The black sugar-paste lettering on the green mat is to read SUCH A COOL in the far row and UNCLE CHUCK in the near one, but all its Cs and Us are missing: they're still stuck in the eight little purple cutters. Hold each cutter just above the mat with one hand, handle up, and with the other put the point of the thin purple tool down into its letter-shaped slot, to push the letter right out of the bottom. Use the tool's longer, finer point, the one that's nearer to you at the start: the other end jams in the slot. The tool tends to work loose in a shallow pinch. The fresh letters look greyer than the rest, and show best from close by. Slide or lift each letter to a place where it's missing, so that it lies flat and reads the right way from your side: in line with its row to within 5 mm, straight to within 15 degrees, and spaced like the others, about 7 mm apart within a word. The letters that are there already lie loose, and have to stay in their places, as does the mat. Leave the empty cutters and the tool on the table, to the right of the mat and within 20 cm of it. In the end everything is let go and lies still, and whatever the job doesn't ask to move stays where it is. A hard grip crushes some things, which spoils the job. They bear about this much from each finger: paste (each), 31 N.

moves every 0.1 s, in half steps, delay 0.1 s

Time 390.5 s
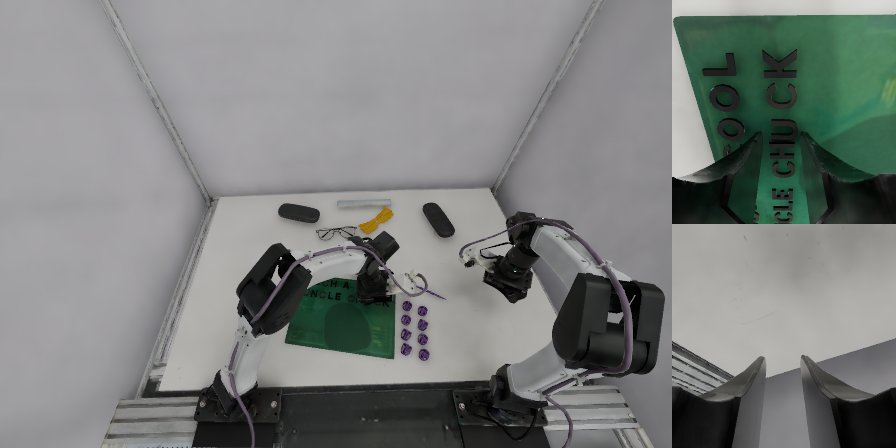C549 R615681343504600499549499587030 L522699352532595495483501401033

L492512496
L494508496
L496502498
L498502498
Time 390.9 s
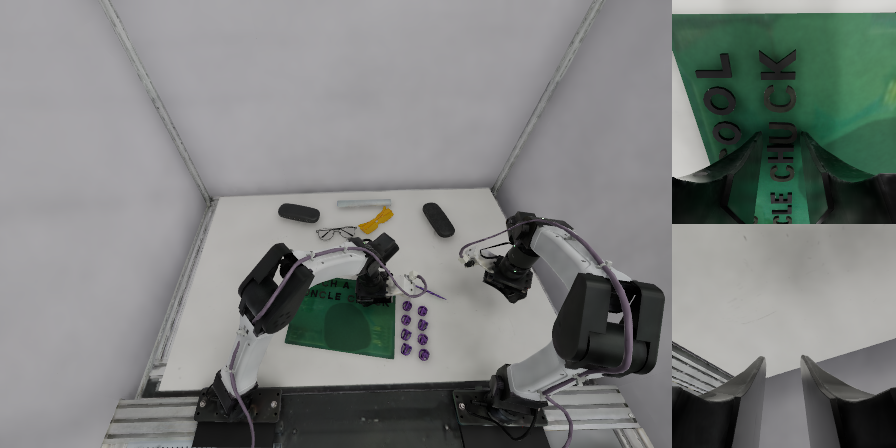C549 R615681343504600499549499587030 L521700352531595495483500401033

L496502498498500500484
L498502498498500500484
L498502498498500500488
hold
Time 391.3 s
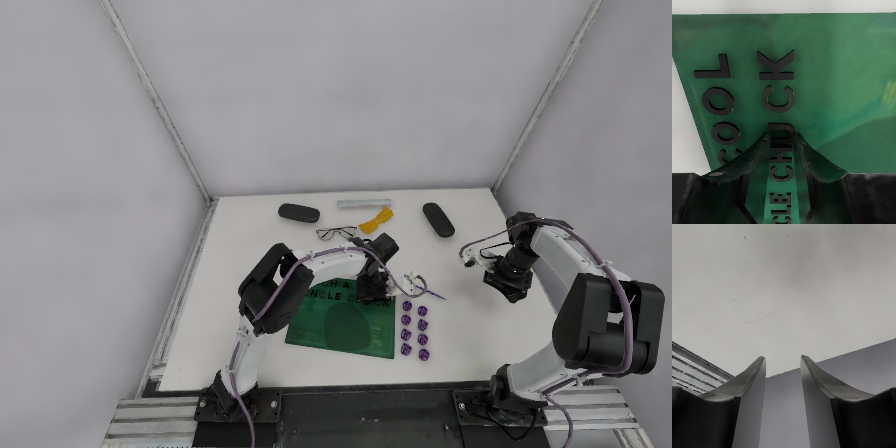C549 R615681343504600499549499587030 L521700352531595494483500401021

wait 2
L498488498500500500507
L496474496
L500472498
L502470502
L506472504
L510474507
L512480509
L512486509
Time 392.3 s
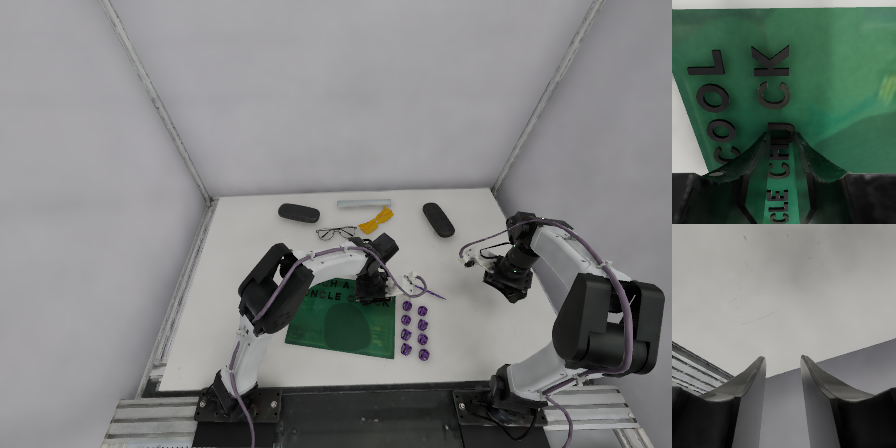C549 R615681343504600499549499587030 L521700351529595493483498402021

L510488507
L510486509
L510486507
L510486507
L510484509
L510486509
L510486507
L510486507
L510486507
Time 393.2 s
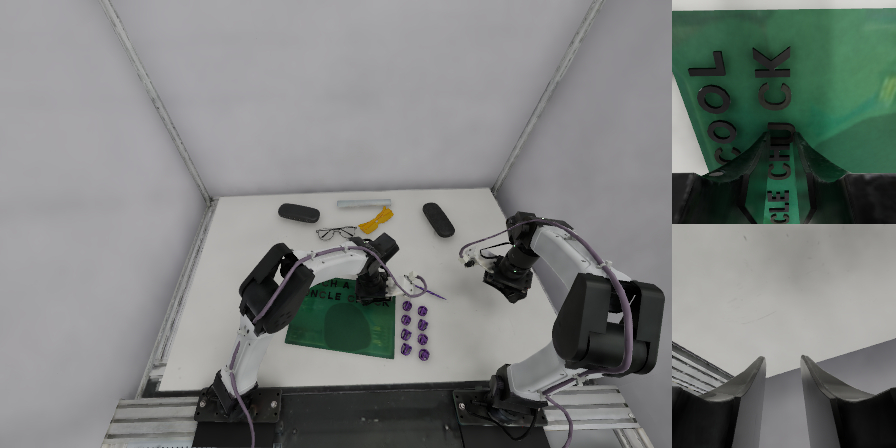C549 R615681343504600499549499587030 L521700351529595493483498402021

L508488506
L504492502
hold
hold
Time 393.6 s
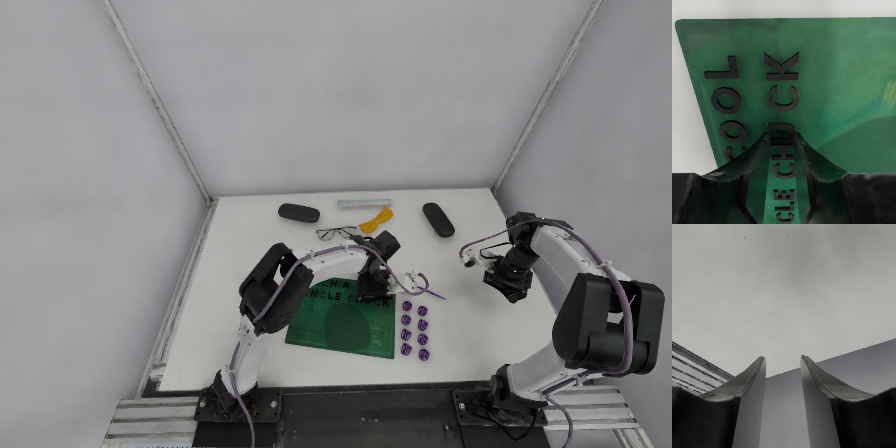C549 R615681343504600499549499587030 L522698352531595495483500402021

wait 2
L498504500
L500510500
L500510500
L500510498
L500510500
L500510500
L500510500
L500510500
L500510500
L500510500
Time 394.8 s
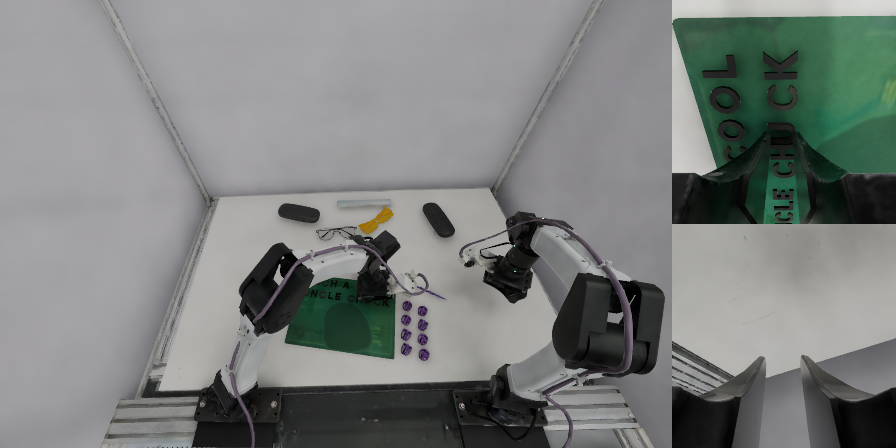C549 R615681343504600499549499587030 L522699352531595494483500402021

L500510498
L498508498
L496508496
L494506496
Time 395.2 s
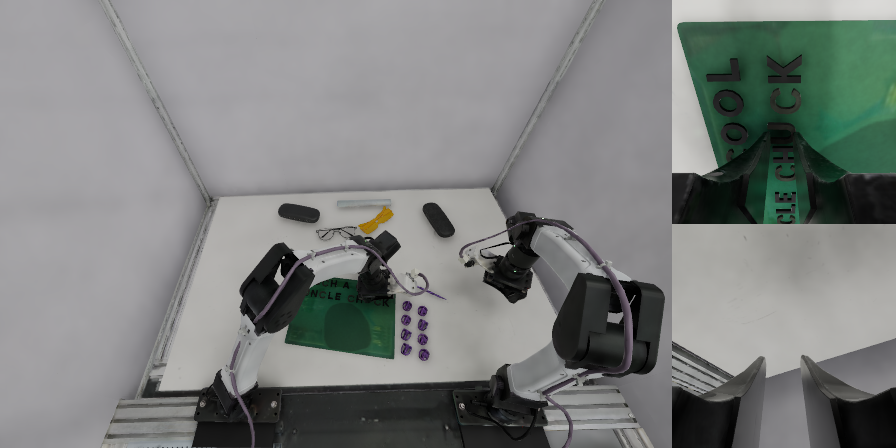C549 R615681343504600499549499587030 L522699353531595495483500402021

L496504496
L496504496
hold
hold
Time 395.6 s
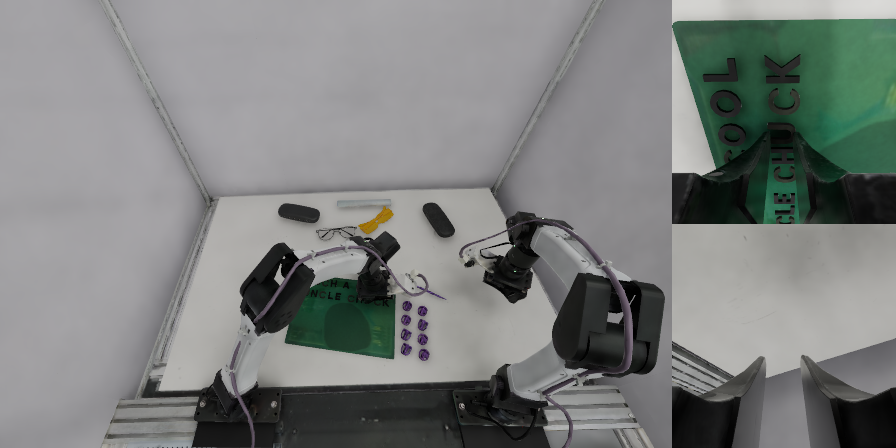C549 R615681343504600499549499587030 L522700352531595495483500402021

hold
L498502498498500500500
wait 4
L500500498498500500514
L500500498498500500511
L500500498498500500508
hold
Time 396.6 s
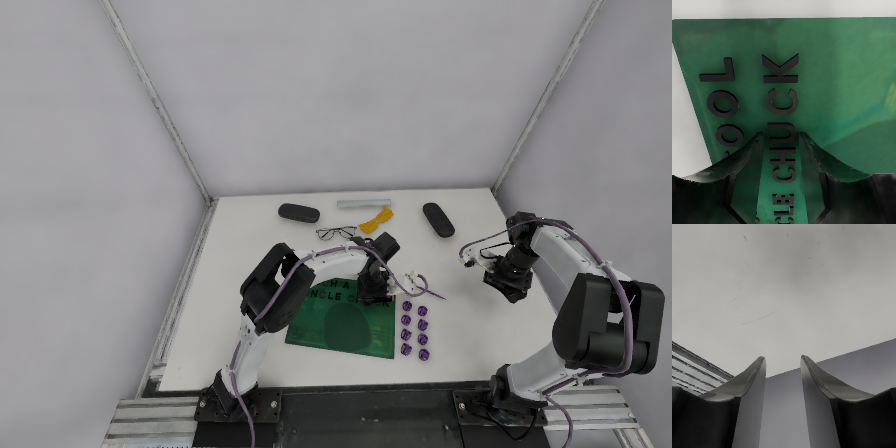C549 R615681343504600499549499587030 L522700352531595494483500402031

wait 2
L502478498
L500458498
L502438498
L506420502
L512426509504500494500
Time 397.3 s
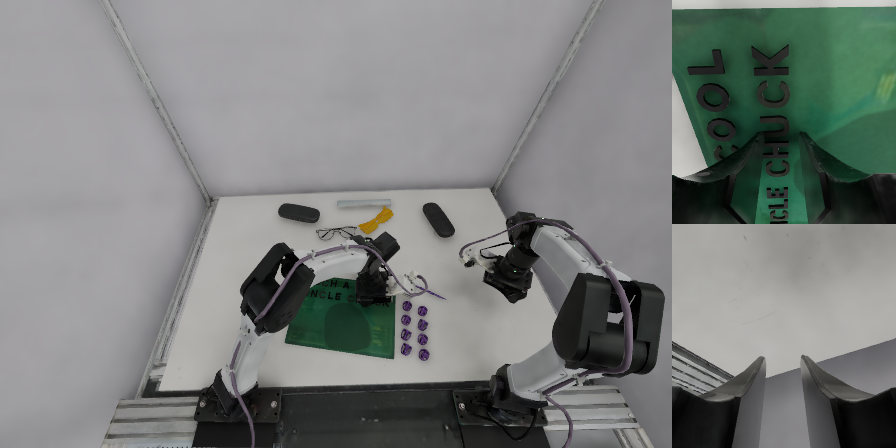C549 R615681343504600499549499587030 L521699351528596492483497402031

L510438507504500492500
L506452504504500494500
L510454507504500492500
L512452509507500490500
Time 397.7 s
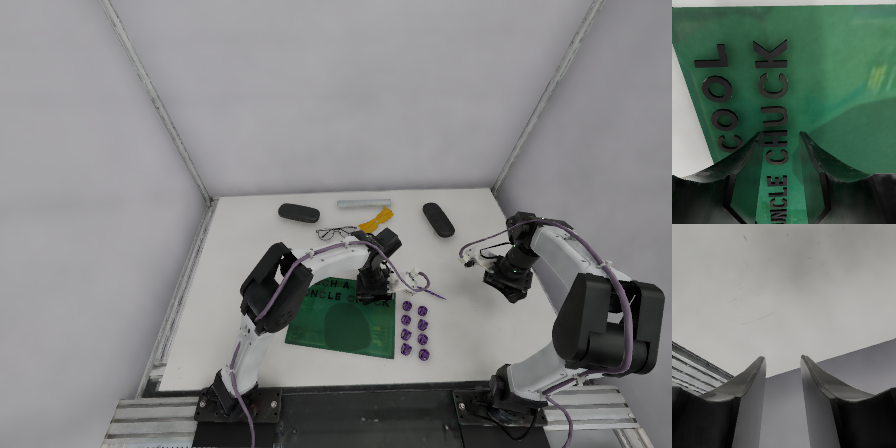C549 R615681343504600499549499587030 L520696351527596491483495402031

L513452511507500490500
L515454513509500490500
L513462511507500490500
L508480506504500494500
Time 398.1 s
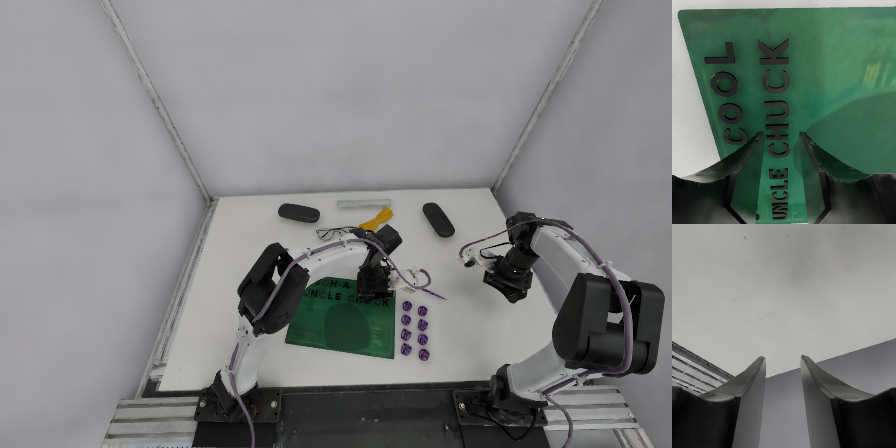C549 R615681343504600499549499587030 L522692352529595492483498402031

hold
L498510500
L498512500
L498512500
L498512500
L498510500
L498510500
L498510500
L498510500
L498510500
L498510500
L498510500
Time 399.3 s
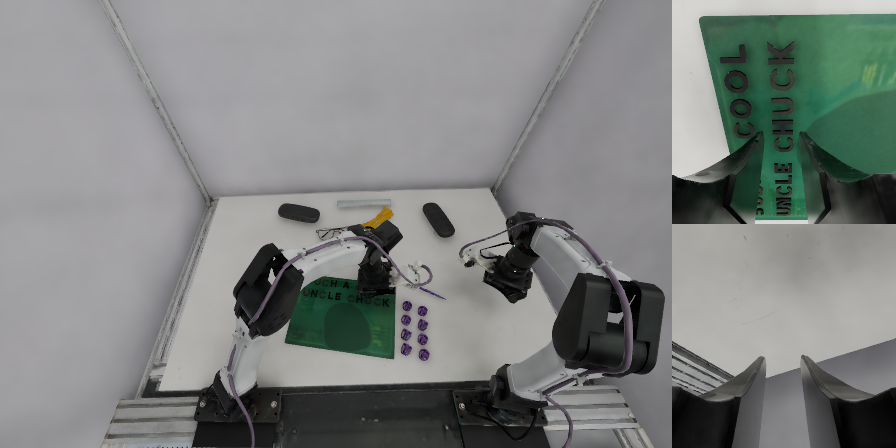C549 R615681343504600499549499587030 L522689352532595494482499402031

L498506500
hold
hold
hold
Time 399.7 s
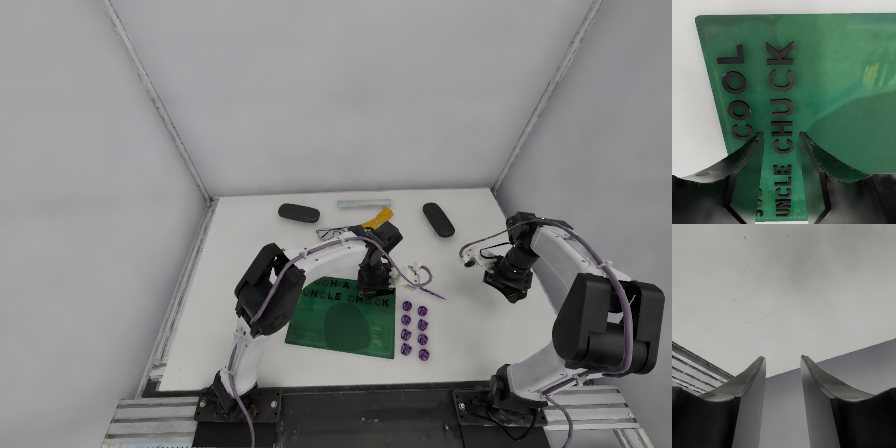C549 R615681343504600499549499587030 L522690352531595493483499402031

L498502500503500518500
L496502500504500534500
L494500502507500550500
L488498493509500559500
L481494483499454550500
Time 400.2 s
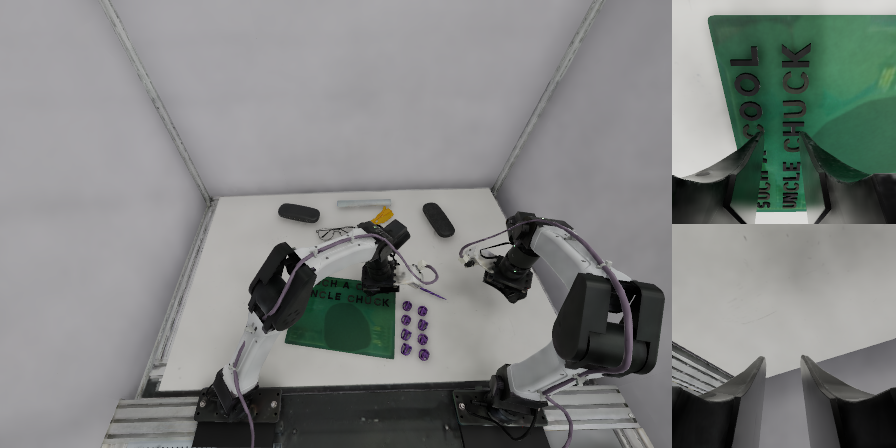C549 R615681343504600499549499587030 L524691355520598495483499401031

L471492480494406538500
L467488486491362526500
L473486489493340518500
L478486495493328514500
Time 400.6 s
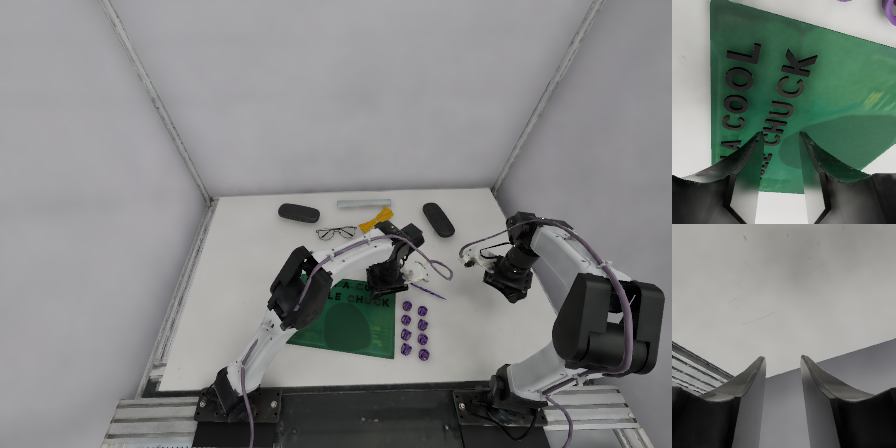C549 R615681343504600499549499587030 L524692353507600497520495402031

L484490497493324512500
L489492487504362502540
L487496479516400495540
L468494454522436493530
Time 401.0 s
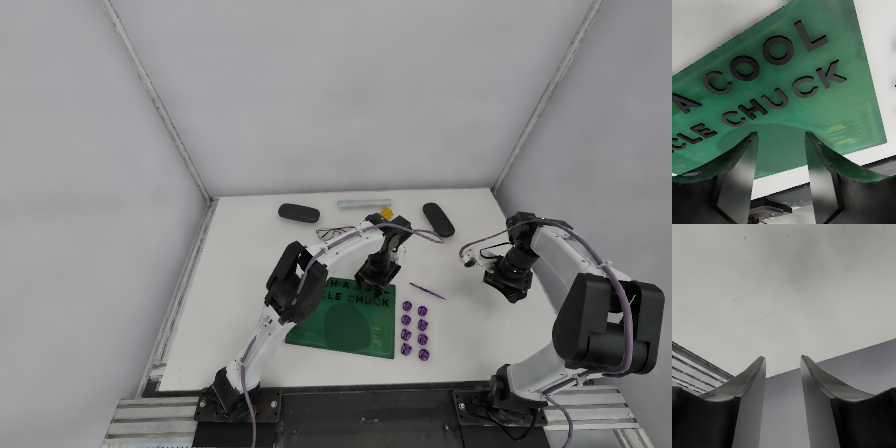C549 R615681343504600499549499587030 L520693352504600496581494442054

L468470452531456490500
L482456463535470486500
L482462461535476486500
L470478454533478490500
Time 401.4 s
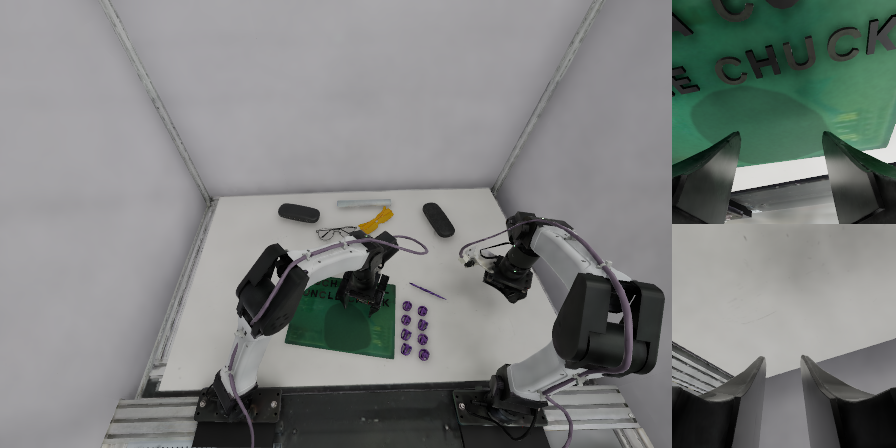C549 R615681343504600499549499587030 L512693342505600504592497462069

L464490454526480495500
L461488452528478495500
L462484454530478494500
L460488456528480495500
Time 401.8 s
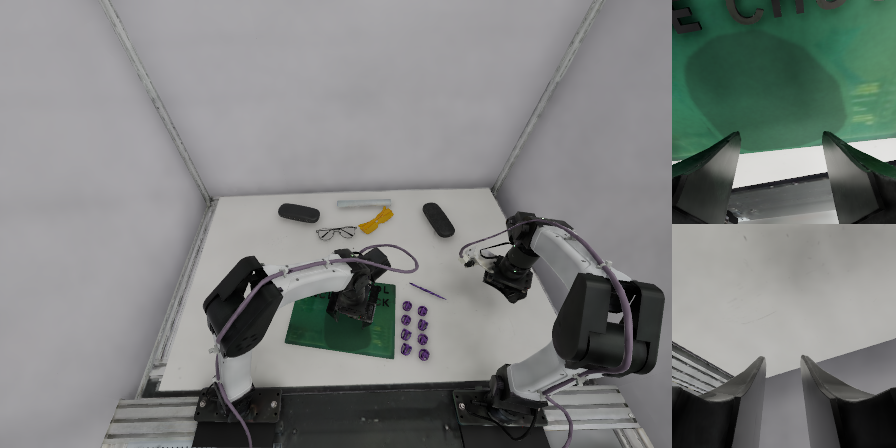C549 R615681343504600499549499587030 L505693332506599512595498470069

L456486454526480493500
L460488456526482493500
L456494456524482495500
L464496458524488495500
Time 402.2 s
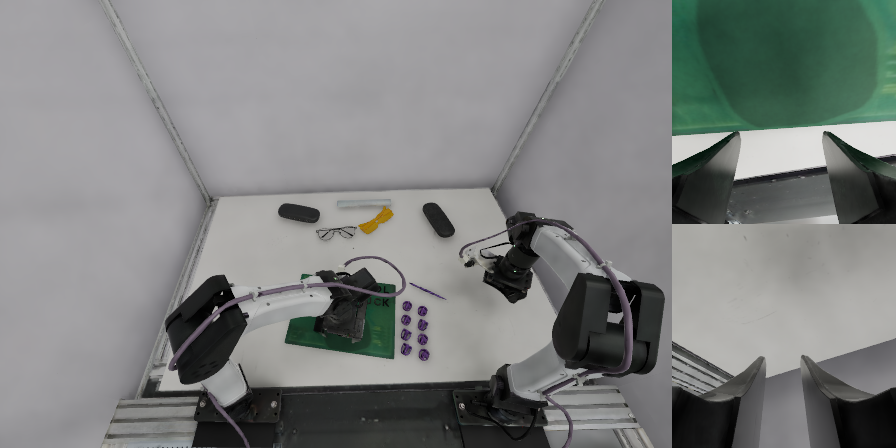C549 R615681343504600499549499587030 L498692322507598520597498477069

L474498469522490493500
L479502477520492495500
L484510491518494497500
L492514502516494499500
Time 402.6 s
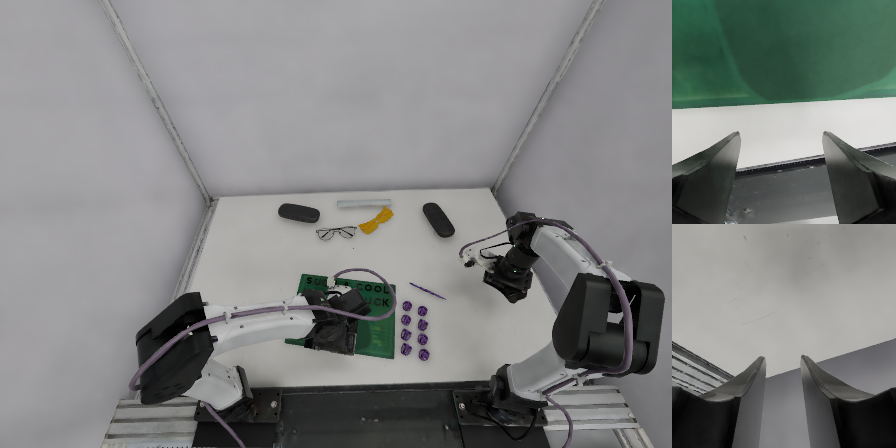C549 R615681343504600499549499587030 L493693315509596525598496479069

L494518508514496501500
L495516510512498501500
L494516508510498503500
L490520505510498505500
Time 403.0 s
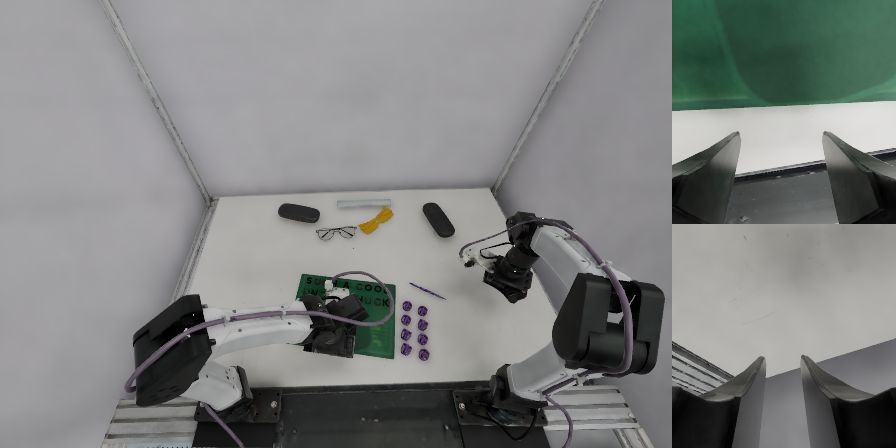C549 R615681343504600499549499587030 L493695315510596527598495481069

L486522503508498506500
L484522503508500508500
L486516503508500506500
L488512505510500507500
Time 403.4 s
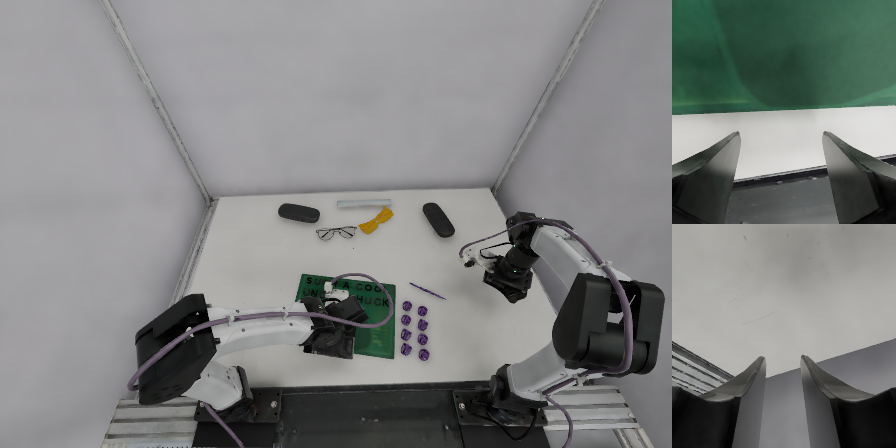C549 R615681343504600499549499587030 L493697314509596527598496481069

L490508505510500505500
L490506505510500505500
L488506503508500506500
L488506503508500506500
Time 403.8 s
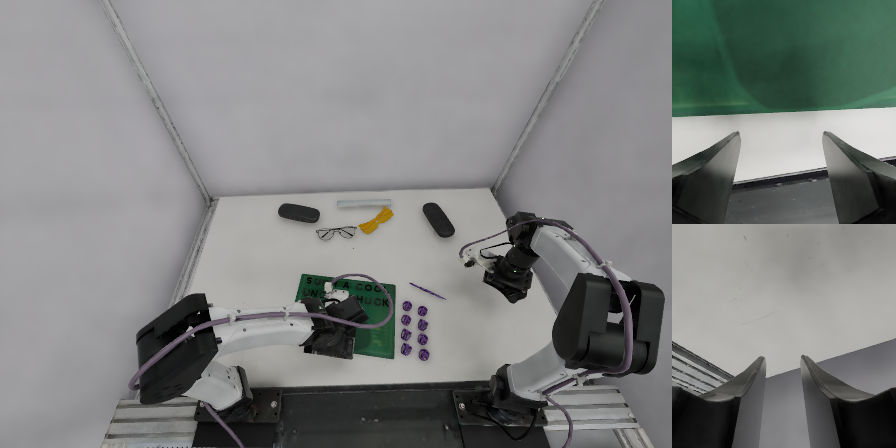C549 R615681343504600499549499587030 L493697315509596527598496481069

L490506503508500506500
L492504502506500504500
L496502504
hold
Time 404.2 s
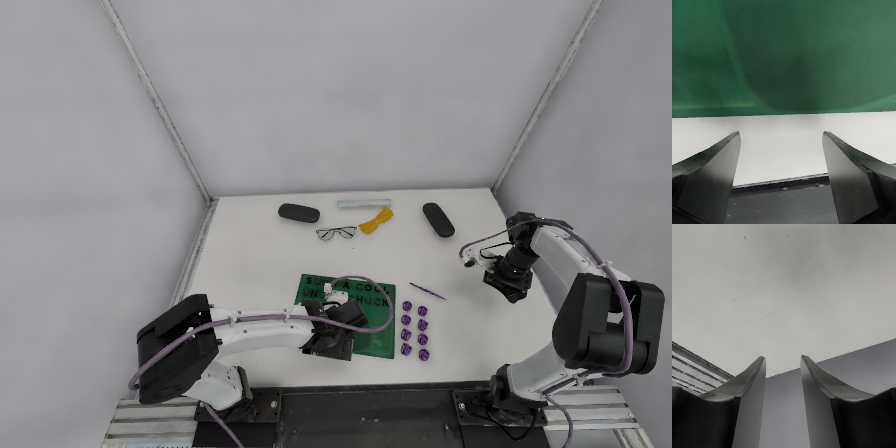C549 R615681343504600499549499587030 L491698315507595530598499481069

hold
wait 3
L502504498
L502508498
L500512498
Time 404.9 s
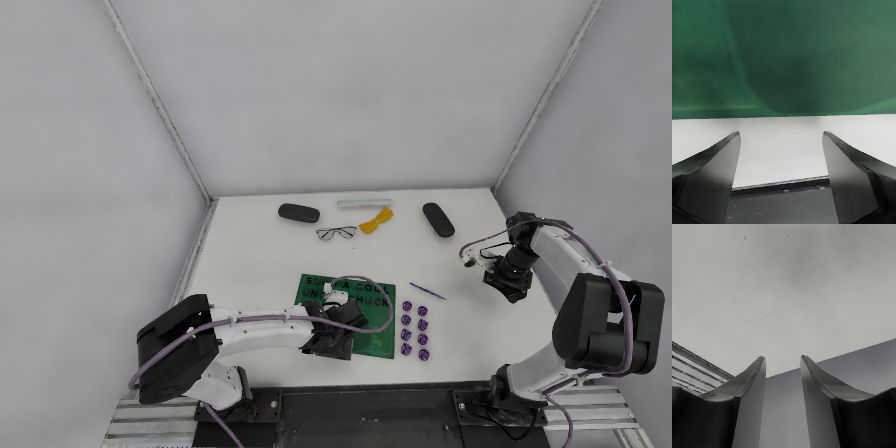C549 R615681343504600499549499587030 L492698315507595531598499481069

L498516498
L498518498
L500518498
L504512502
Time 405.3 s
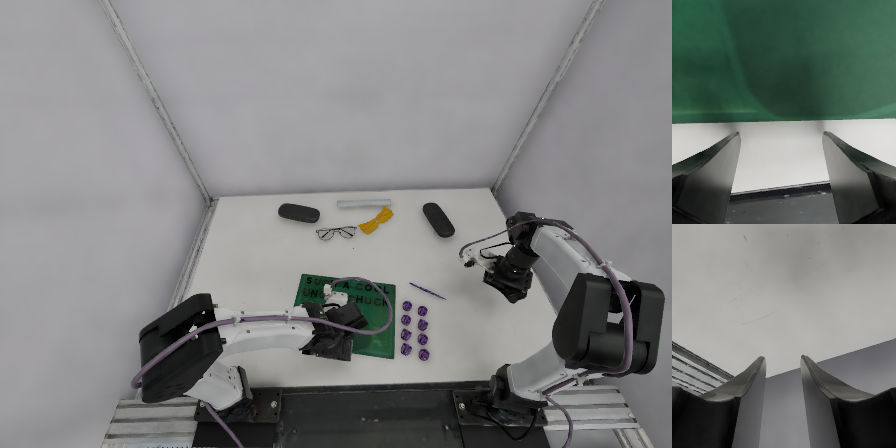C549 R615681343504600499549499587030 L491700315507595531598499481069

L504508506
L505504510
L507504512
L509504515
L511504519
L513504521
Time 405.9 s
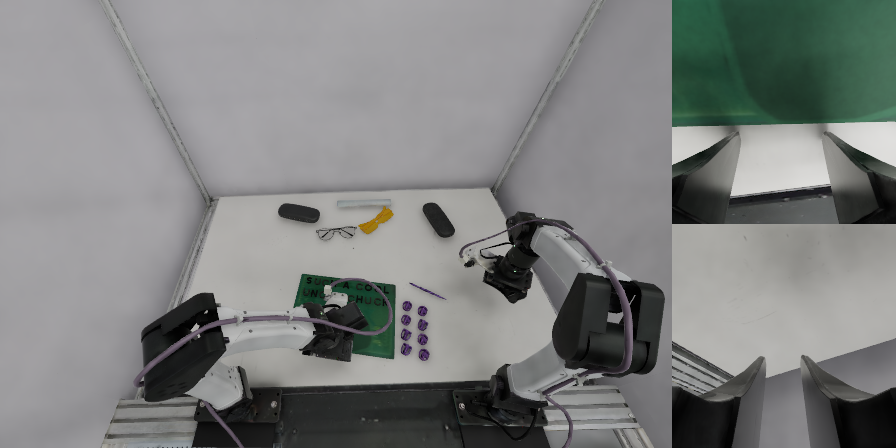C549 R615681343504600499549499587030 L491701315506595531598500481069

L515504523
L515504523
L515504523
L515504523
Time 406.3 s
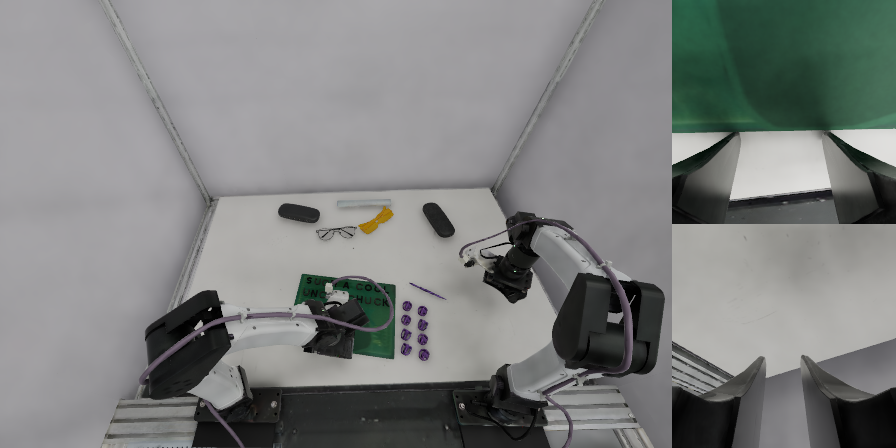C549 R615681343504600499549499587030 L492701317506595531598500481069

L513504523
L511500511
L508494500
L506476492
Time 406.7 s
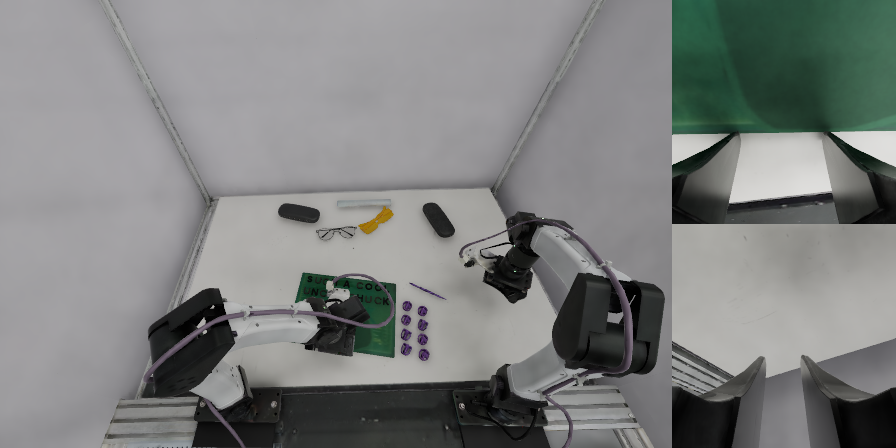C549 R615681343504600499549499587030 L493701318506595531598500481069

L505460486
L505442484510506497500
L507424484522512493500
L511414487535516490500
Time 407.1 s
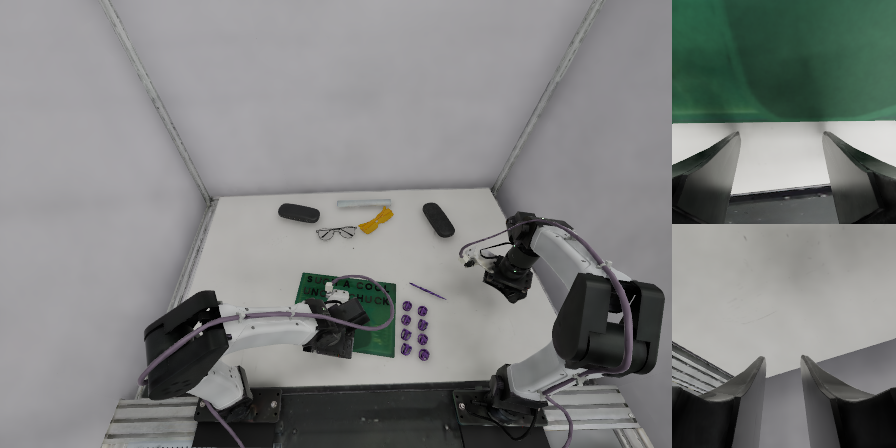C549 R615681343504600499549499587030 L492698316506595531598501479069

L505414490539516490500
L494430494540516494500
L486446497540514498500
L482470503530508502500
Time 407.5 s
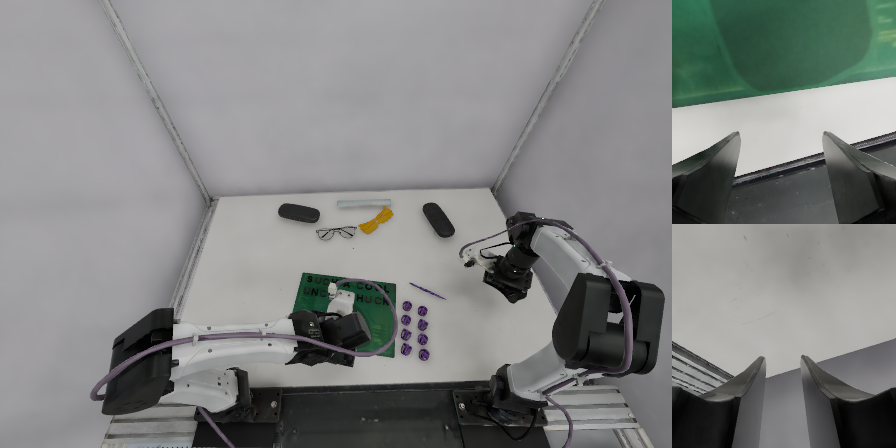C549 R615681343504600499549499587030 L495686313518587547595497469069

L480486505518502505500
L481494509510498507500
L486498507506498506500
L488498503504500504500
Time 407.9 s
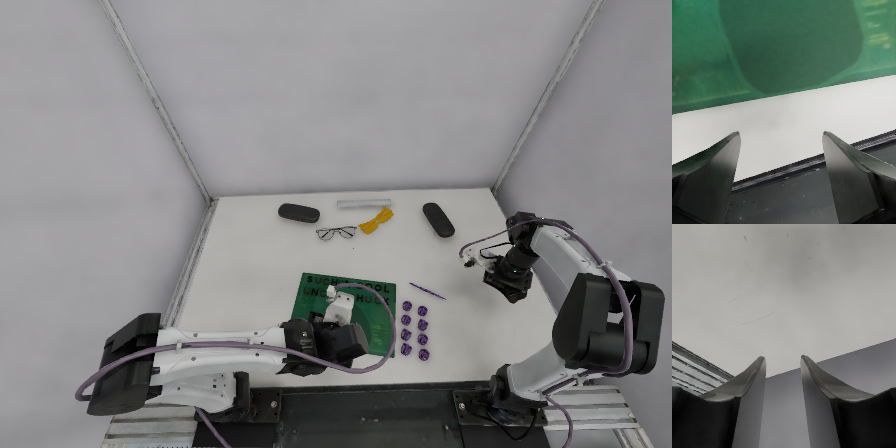C549 R615681343504600499549499587030 L494684313520582554594500466069

L490498501
L490500501
L492498500
L496498500
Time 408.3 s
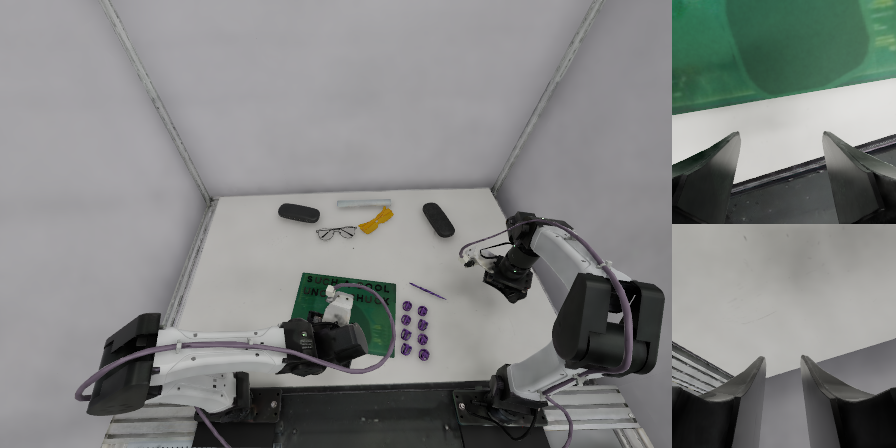C549 R615681343504600499549499587030 L493684313518582555594501467069

hold
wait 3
L504518496486498501500
L506536492470494500500
L504550498462488502500
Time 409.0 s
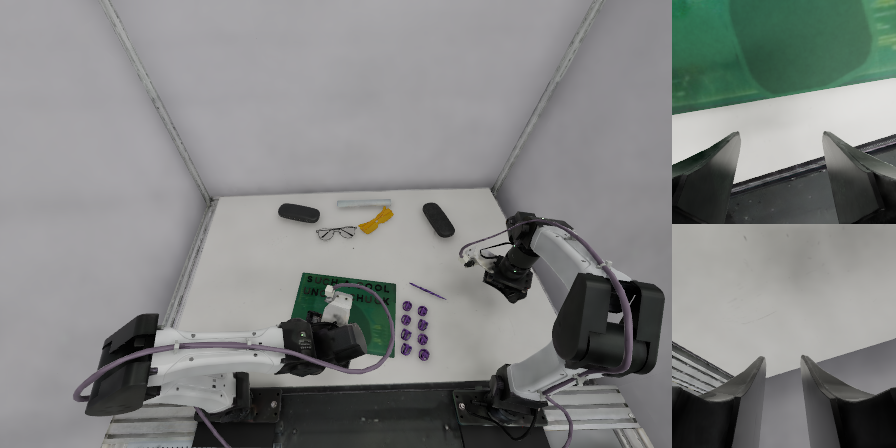C549 R615681343504600499549499587030 L492684313518582554594502467069

L502556504458486502500
L510548505462486498500
L518532501470492494500
L522524501476494493500
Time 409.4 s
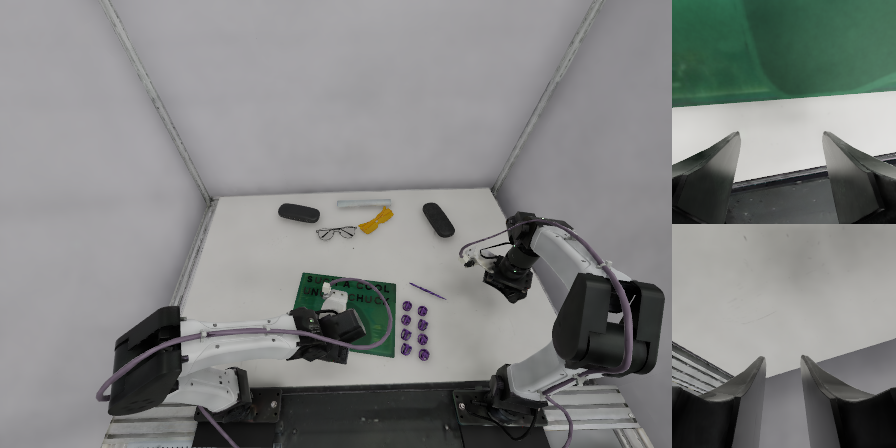C549 R615681343504600499549499587030 L489692315508591542597503475069

L524516503482494491500
L522514507484494491500
L522514509486492493500
L522514509486494493500
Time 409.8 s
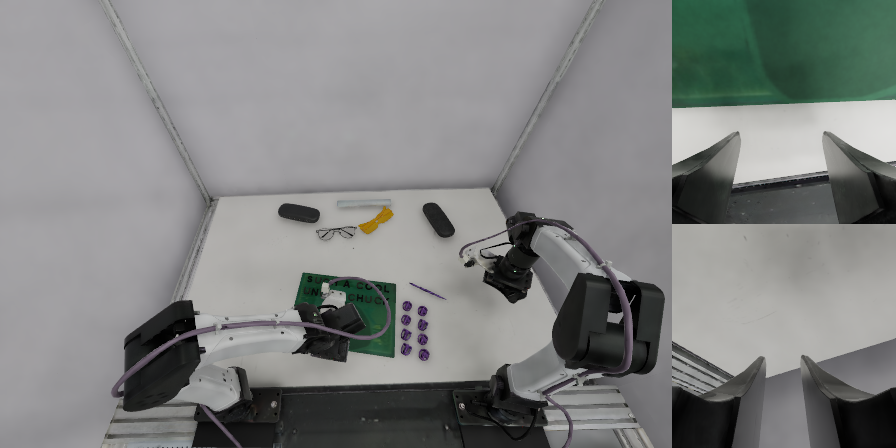C549 R615681343504600499549499587030 L489695315506593535598503478069

L522512507488496493500
L524508505490496491500
L526502505495498490500
L526500505495498490500
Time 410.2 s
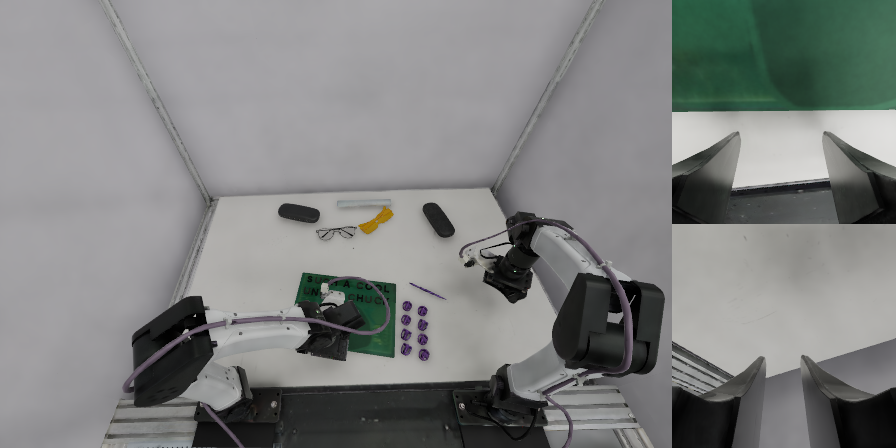C549 R615681343504600499549499587030 L488698315503595532598504480069

L524500505495498490500
L522500503494498492500
L520500503494498492500
L520500503494498492500
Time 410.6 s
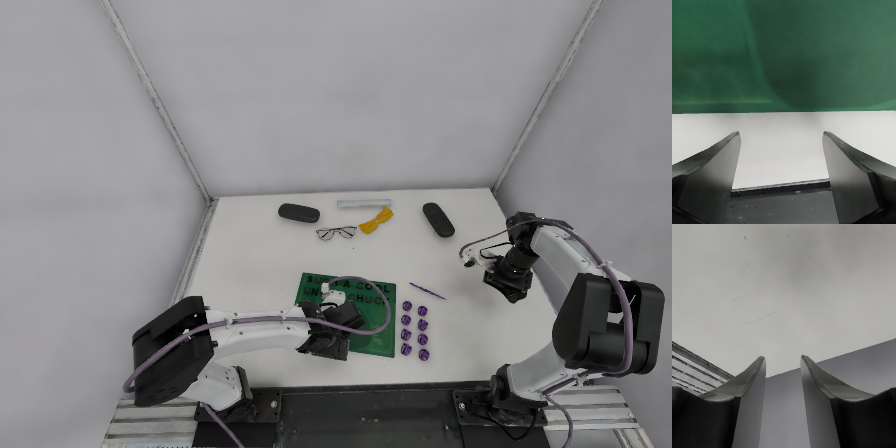C549 R615681343504600499549499587030 L489698316504595532598503480069

L518500503494498492500
L518496503496498494500
L514494503
L512494505
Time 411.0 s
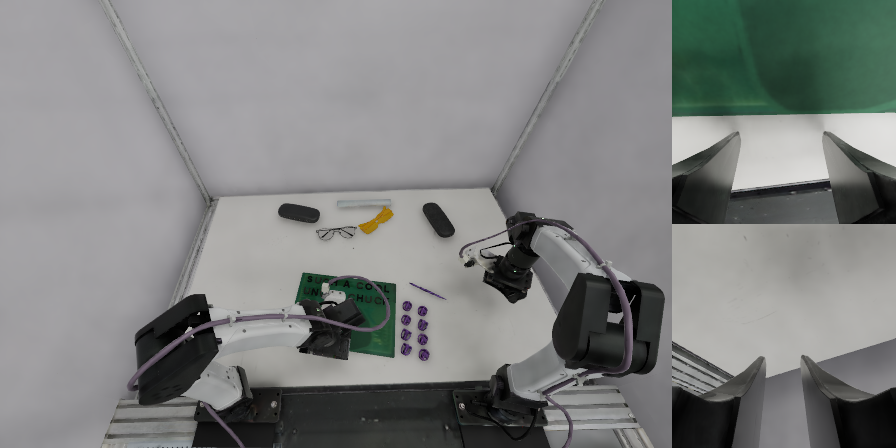C549 R615681343504600499549499587030 L490699315506595530598500481069

L508494504
L504496502
hold
hold
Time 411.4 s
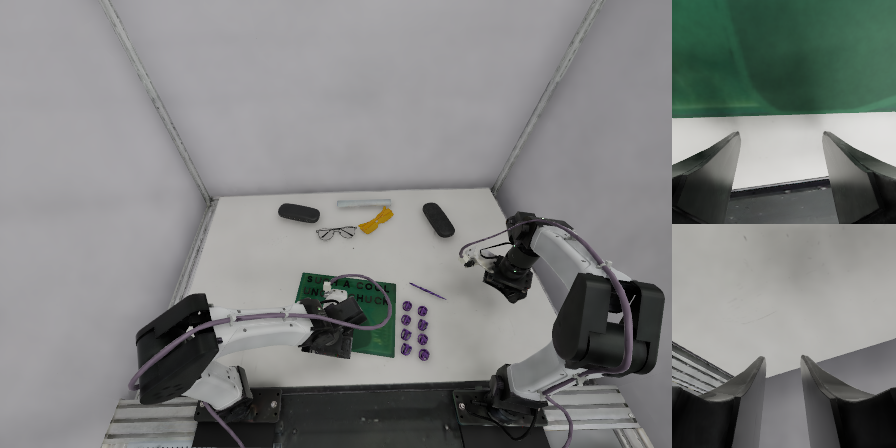C549 R615681343504600499549499587030 L491698316507595530598499481069

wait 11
L496506500
L496510500
L498514500
L498518502
L498520502
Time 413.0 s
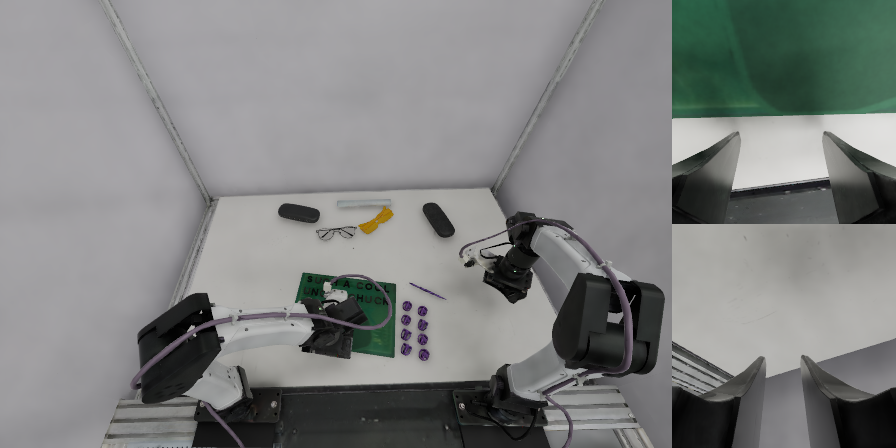C549 R615681343504600499549499587030 L491698316506595529598499481069

L498520502
L500518504
L498516506
L498516508
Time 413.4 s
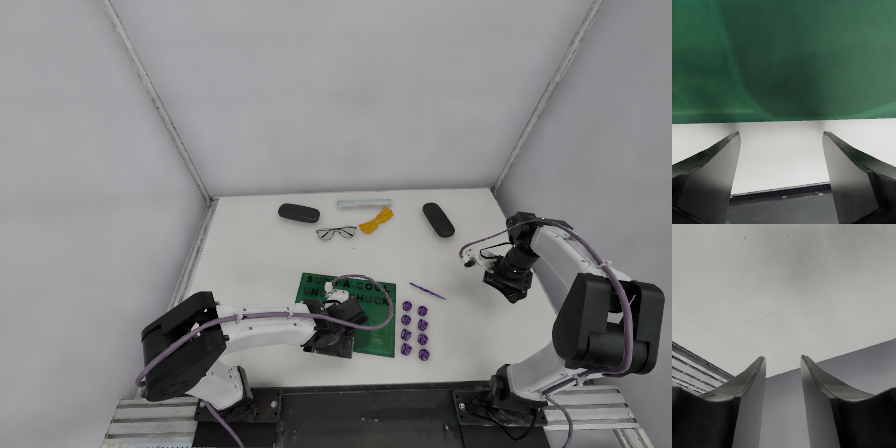C549 R615681343504600499549499587030 L492699316507595530598499481069

L497512512
L499510516
L503506516
L507506518
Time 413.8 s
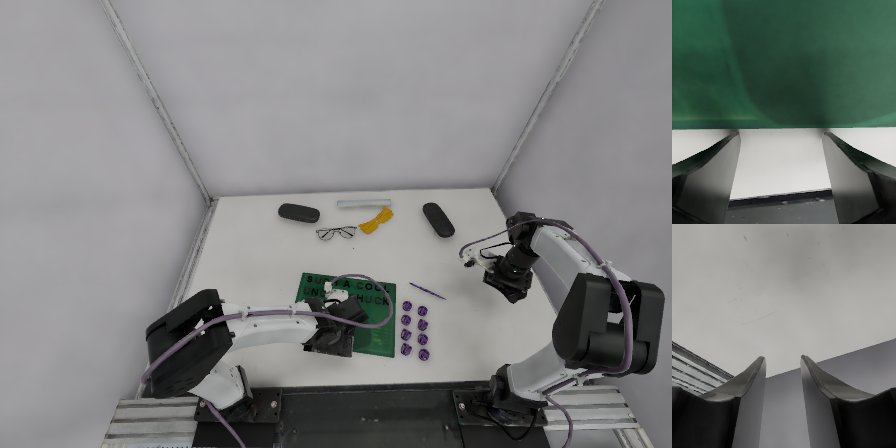C549 R615681343504600499549499587030 L492701317506595529598500482069

L509506519
L509506519
L509506519
L509506519
